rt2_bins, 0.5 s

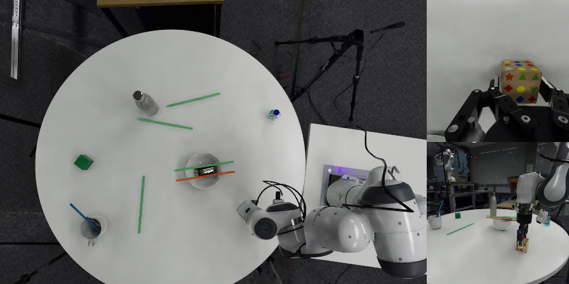R 377 127 37, 0 0 -100, -15 99 0, 66. Camera 570 -38 1389, 1 -9 -100, -99 -14 0

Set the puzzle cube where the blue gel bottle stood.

0 128 125 132 128 129 129 215
